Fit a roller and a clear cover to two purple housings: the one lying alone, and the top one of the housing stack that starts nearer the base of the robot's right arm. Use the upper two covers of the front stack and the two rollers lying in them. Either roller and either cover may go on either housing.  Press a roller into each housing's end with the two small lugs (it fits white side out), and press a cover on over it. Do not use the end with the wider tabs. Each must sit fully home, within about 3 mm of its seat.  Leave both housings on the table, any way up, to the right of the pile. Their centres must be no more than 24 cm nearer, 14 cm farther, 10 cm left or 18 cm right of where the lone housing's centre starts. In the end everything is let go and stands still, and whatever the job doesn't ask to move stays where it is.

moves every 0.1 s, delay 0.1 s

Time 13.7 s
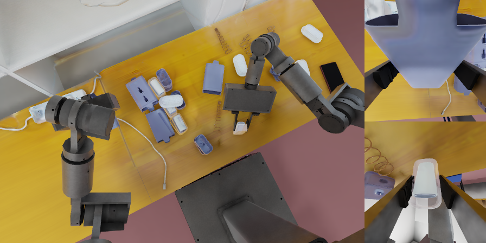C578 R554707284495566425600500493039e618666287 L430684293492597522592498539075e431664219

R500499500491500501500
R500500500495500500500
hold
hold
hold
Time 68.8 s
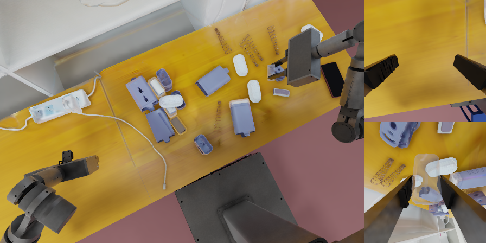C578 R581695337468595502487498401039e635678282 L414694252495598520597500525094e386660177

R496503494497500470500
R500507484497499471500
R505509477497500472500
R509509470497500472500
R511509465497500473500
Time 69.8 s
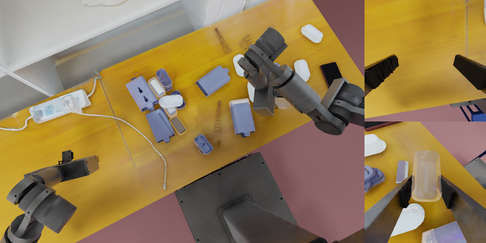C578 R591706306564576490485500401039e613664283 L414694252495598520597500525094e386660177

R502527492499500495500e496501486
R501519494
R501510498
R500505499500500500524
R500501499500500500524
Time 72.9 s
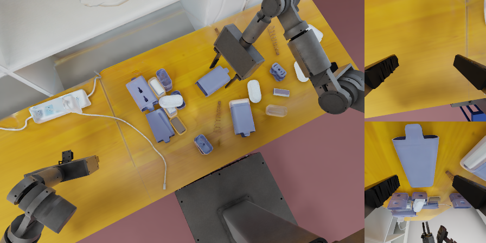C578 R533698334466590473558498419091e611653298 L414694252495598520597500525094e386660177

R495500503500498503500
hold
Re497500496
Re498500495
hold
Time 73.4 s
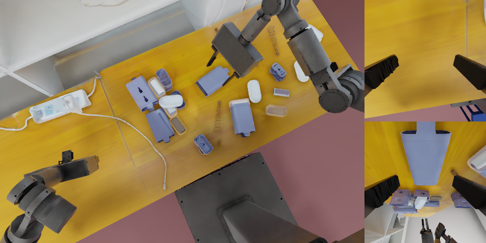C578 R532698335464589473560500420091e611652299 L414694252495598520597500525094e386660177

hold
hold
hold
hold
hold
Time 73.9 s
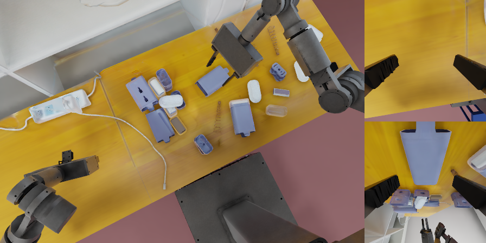C578 R532698335464589473560500420091e611653298 L414694252495598520597500525094e386660177

hold
R500505500
R499509500500501501500
R498520500
R498530500
R500528499
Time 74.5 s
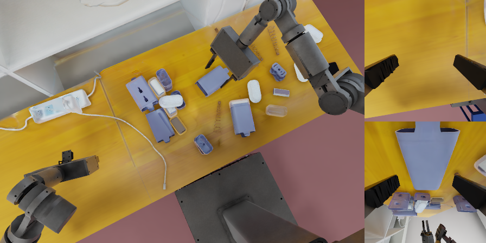C578 R531707335463589473559500419091e612654298 L414694252495598520597500525094e386660177

R501524500
R501517500500501499496
R501510500
R500505500500500500460
R500501500500500500460
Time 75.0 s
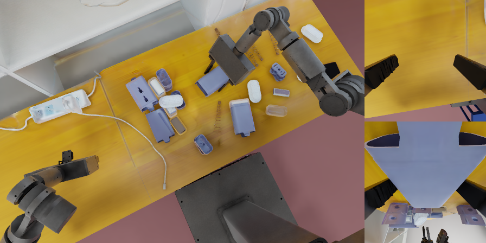C578 R531715335463589473558500419076e614656297 L414694252495598520597500525094e386660177

R501500500500500500460
R501500500500500500460
R500500500500500500460
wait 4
R500495500
R501490500501500500490
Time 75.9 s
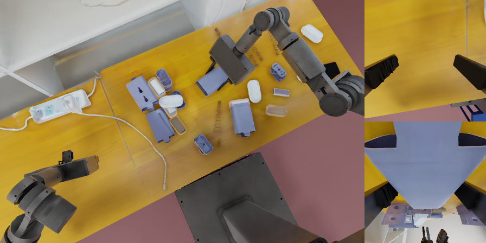C578 R531714335463589473559500419076e614657296 L414694252495598520597500525094e386660177

R507479500505499499490
R512471500509497499490
R521469501515495498490
R530468501521494496490
R534476500524493494490
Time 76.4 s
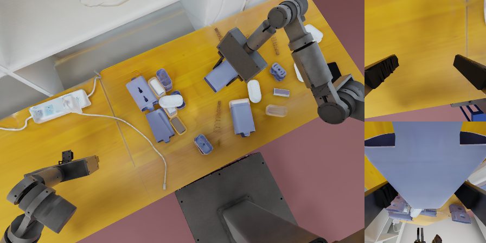C578 R541698336468595493564516425076e617662291 L414694252495598520597500525094e386660177

R537483500525492493490
R538485500524491492490
R538486500524491490490
R539486501524492489490
R539486501523492488490
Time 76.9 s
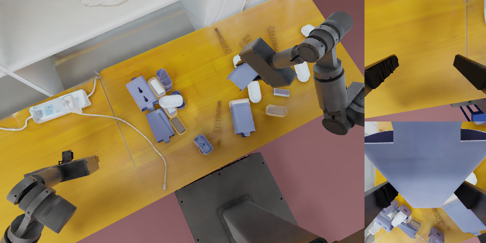C578 R563689336483592534579534450076e628674286 L414694252495598520597500525094e386660177

R539489501523493486490
R539492501523493485490e528515502
R540496501522493483490e530515502
R540499500521495482490
R539500500521496482490
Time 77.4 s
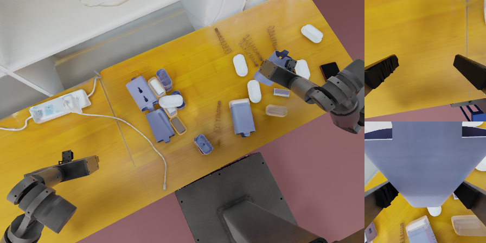C578 R585685337502572570594523474076e644682288 L414694252495598520597500525094e386660177

R540501500520496481490
R535505500517497482490
R529507500514498485490
R518508499509499490490
R509510499504499495490
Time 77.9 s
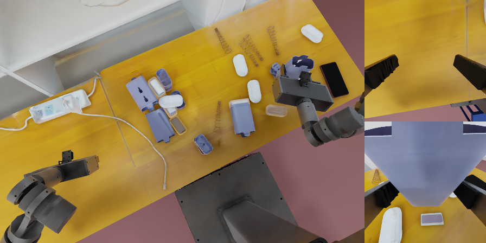C578 R602687337515545588598501482076e658686290 L414694252495598520597500525094e386660177

R504506500e507504493
R502501500e502503494
hold
hold
hold
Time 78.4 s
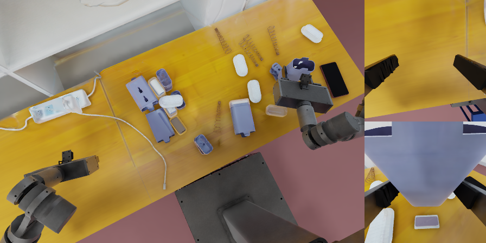C578 R603688337516544588598500483076e661688288 L414694252495598520597500525094e386660177

R499503496
R498505492
R497510484499499500490
R496514477
R497516480499499500490
R497518484
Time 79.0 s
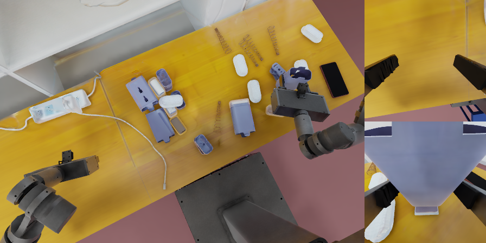C578 R602694328514545588599500484076e661689283 L414694252495598520597500525094e386660177

R499515492e506505485
R500511498e506504489
R501509499
R500507499
R500505500
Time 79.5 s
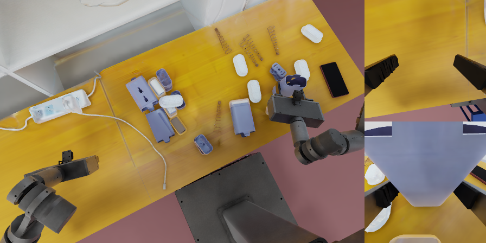C578 R601700326514545588599500484076e663691279 L414694252495598520597500525094e386660177

R500504500
R500500500
R500495500
R500498500
R500503500e504502493
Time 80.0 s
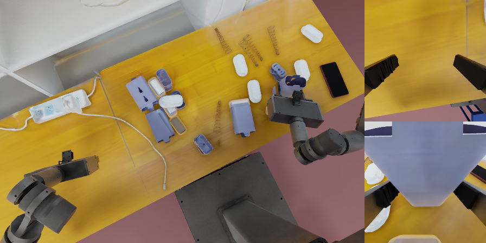C578 R601700326514545588599500484076e663691278 L414694252495598520597500525094e386660177

R500505500e504502492
R500506499
R500506499
R500507499
R500506499
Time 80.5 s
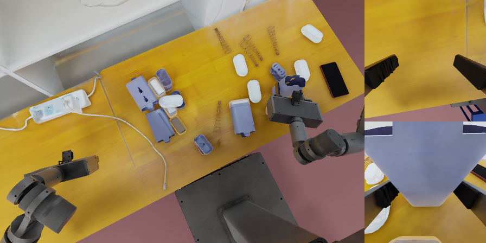C578 R601699326514545588599500484076e664691277 L414694252495598520597500525094e386660177

R500500500
R500500500500500500490
R499500501
R500496500
hold
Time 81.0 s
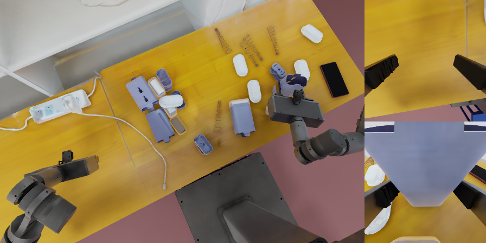C578 R601699327515544588599501483076e663691277 L414694252495598520597500525094e386660177

hold
hold
R500497499
R499493499
R497487497
R496483494
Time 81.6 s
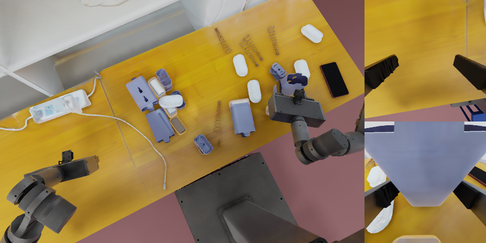C578 R601696326515545588599501483076e661691276 L414694252495598520597500525094e386660177

R491482485
R485481477499501500490
R486490481
R490499487e491500484
R496501494e497501488
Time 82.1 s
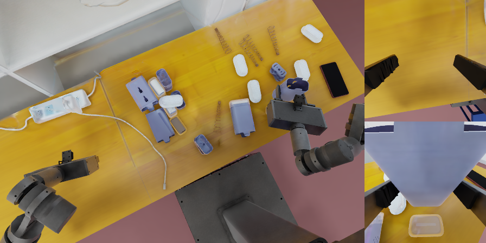C578 R595689318515545588598501482076e652690273 L414694252495598520597500525094e386660177

R500501498
hold
hold
R499501496
R498502491
R497504482500500499490
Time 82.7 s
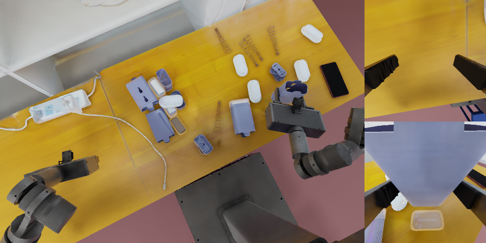C578 R595690315516545588598500482076e651690269 L414694252495598520597500525094e386660177

R496506475
R497510480
R498513486e505503481
R499512493e507503483
R500511498
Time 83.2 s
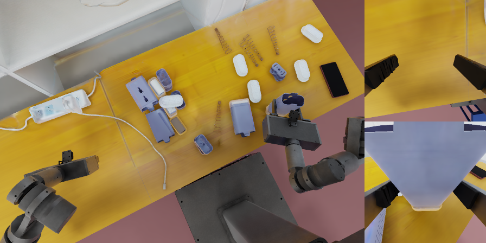C578 R594695306516545588598499483076e651691262 L414694252495598520597500525094e386660177

R500509500
R501507500
R501507500
R500507500
R500506499e505501491
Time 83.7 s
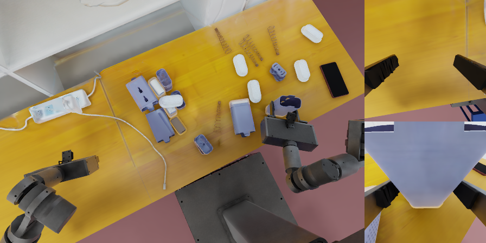C578 R594699306516545588598499483076e653692260 L414694252495598520597500525094e386660177

R500505500e505502490
R501505499
R500504499
R500504499
R500504499
R500504499
R500504499
R500504499
R500504499
R500504499
R500504499
R500504499
R500504499
R500504499
R500500499
R500497499
R499491500
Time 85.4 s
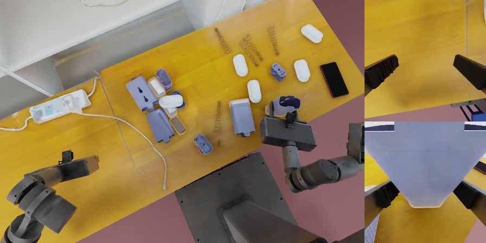C578 R594699306516545588598499482076e653692258 L414694252495598520597500525094e386660177

R498486501
R495482503498500503490
R492478504496500506490
R487483506494501509490
R483489508492502511490
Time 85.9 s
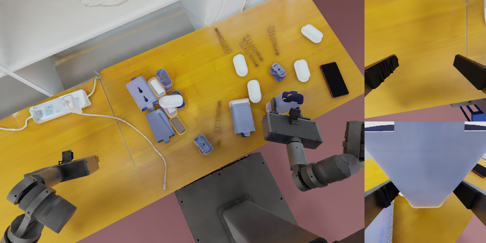C578 R590690308512552585598506482076e649690259 L414694252495598520597500525094e386660177

R487493506494501509490
R492496504496501506490e494498495
R497498502498501503490e497499494
hold
hold
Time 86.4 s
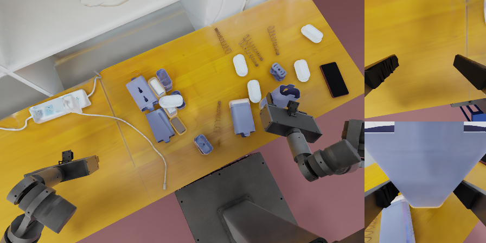C578 R586688310508558581597515480076e644688258 L414694252495598520597500525094e386660177

hold
R496499502498500502490
R492499503497501504490
R484497507492503510490
R477495510488503515490
R472494514485505517490
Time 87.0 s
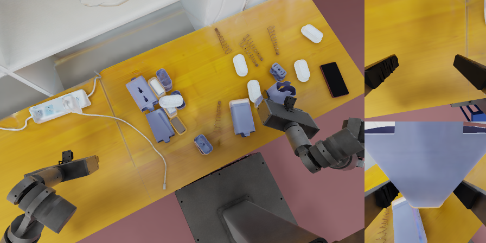C578 R579687313501568573593525475076e638685259 L414694252495598520597500525094e386660177

R467493516481507519490
R465496516479508519490
R465500516479509518490
R465505516479510517490
R466509516478510516490
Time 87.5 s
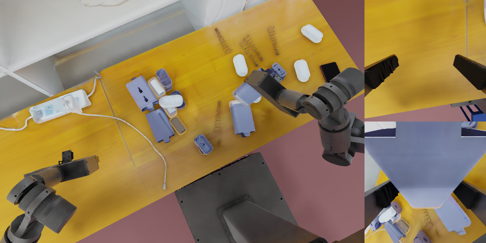C578 R560687321482589543575540448076e623676263 L414694252495598520597500525094e386660177

R467512515477510514490e481482523
R467514515476511512490e484482528
R468518517477511510490
R468521516477510509490
R469525514477510507490
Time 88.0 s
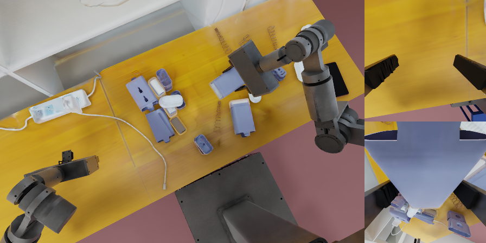C578 R541697330466594505554524419076e613666274 L414694252495598520597500525094e386660177

R471529513478509506490
R478527511482507504490e499487531
R484524509486506502490e502489529
R491518506493503501490
R496512503497501501490
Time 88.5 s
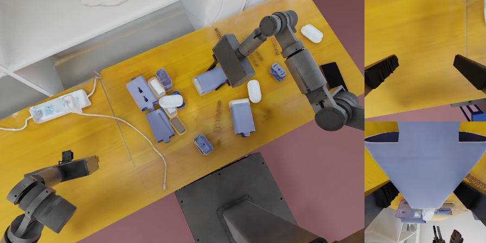C578 R529711334459590482543501410076e611659287 L414694252495598520597500525094e386660177

R498510501
R500508501
R500505500
hold
hold
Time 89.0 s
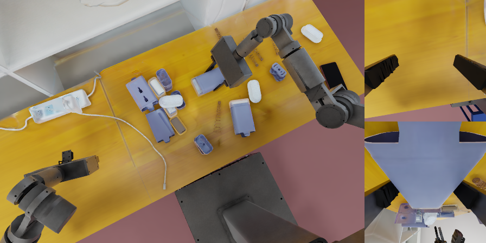C578 R529714335459589481542501409076e611658288 L414694252495598520597500525094e386660177

hold
hold
R500500500499500500518
R500500500499500500518
R500500501500501500510
hold
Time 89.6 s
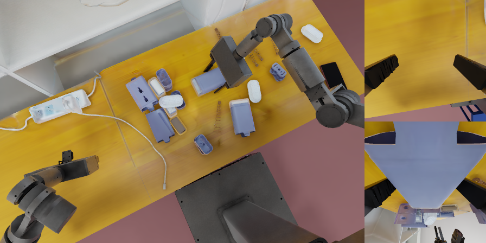C578 R529714335458589481542500409094e611658289 L414694252495598520597500525094e386660177

hold
hold
R500492500
R500485500
R500473500
R500462501
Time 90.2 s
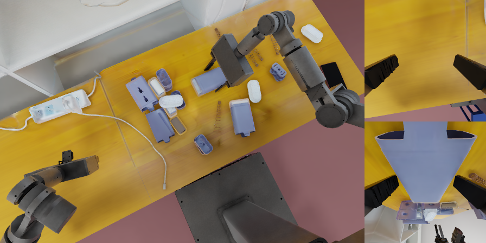C578 R529707335459589481542500409094e610657289 L414694252495598520597500525094e386660177

R499470501
R499481501
R499491501
R499498501
hold
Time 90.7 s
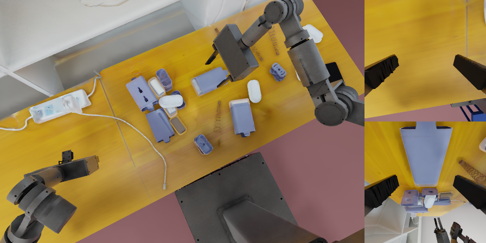C578 R529698335458589481542500409094e608654289 L414694252495598520597500525094e386660177

hold
hold
hold
hold
hold
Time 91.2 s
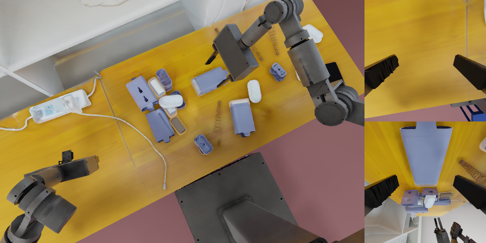C578 R529698335458589481542500409094e608654289 L414694252495598520597500525094e386660177

hold
hold
hold
hold
hold
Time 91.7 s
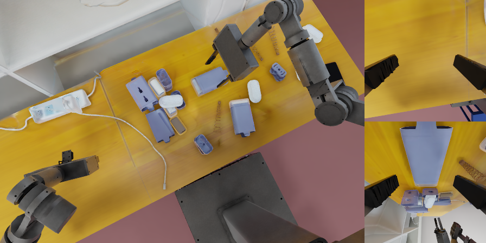C578 R529698335458589481542500409094e608654289 L414694252495598520597500525094e386660177

hold
